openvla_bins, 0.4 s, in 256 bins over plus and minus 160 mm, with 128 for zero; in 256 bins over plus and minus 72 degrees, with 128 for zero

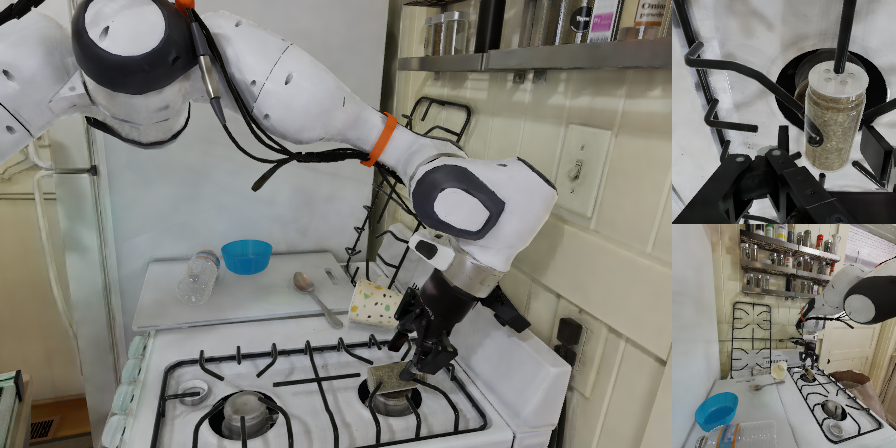R 101 213 691, -45 81 38, 20 50 -84, 54. Camera 458, 5 -95 -32

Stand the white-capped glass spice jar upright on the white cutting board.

125 135 131 128 128 128 162
